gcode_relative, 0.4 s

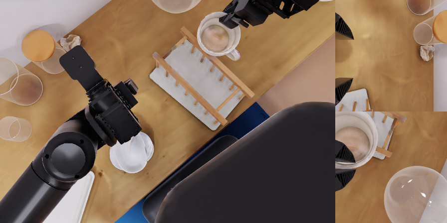R 331 -301 182, 33 16 -93, 45 -90 1, 10. L 352 31 170, 35 -7 -94, -4 -100 6, 64. Camera 159 24 887, 12 -9 -99, -63 -78 0

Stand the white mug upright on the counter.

T1 G91 G1 X1.3 Y-41.2 Z-6.8 A-1.3 B3.8 C-0.6 S0.0
T2 G91 G1 X-16.7 Y-43.6 Z-10.9 A0.7 B5.4 C2.1 S58.1
